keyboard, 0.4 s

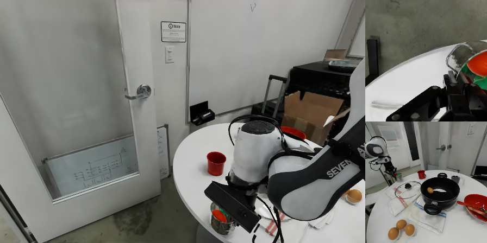R 173 531 347, -1 100 0, -65 0 76, 4. Camera 612, 1 46 89, 100 -1 0

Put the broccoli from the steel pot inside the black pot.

> s1 x4
